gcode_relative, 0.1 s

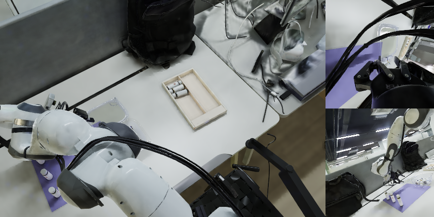R 651 32 79, -20 -70 -68, 4 -70 71, 48. Camera 37 102 1117, 41 -30 -86, -59 -81 0

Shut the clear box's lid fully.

G91 G1 X0.9 Y-0.6 Z-2.8 A-0.2 B0.4 C0.4 S48.3
